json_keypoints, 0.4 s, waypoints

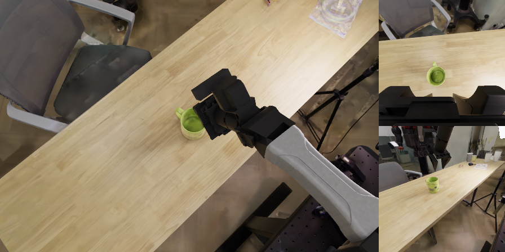R 533 -86 182, 58 -9 -81, -16 -99 -1, 54. Camera 439 120 855, 20 -21 -96, -72 -69 0
{"arm": {"points": [464.0, -75.2, 279.3, 539.3, -49.2, 182.1, 527.1, -122.6, 181.6]}}

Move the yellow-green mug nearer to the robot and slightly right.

{"arm": {"points": [486.0, -87.4, 249.3, 558.2, -62.0, 149.7, 545.1, -134.9, 149.2]}}
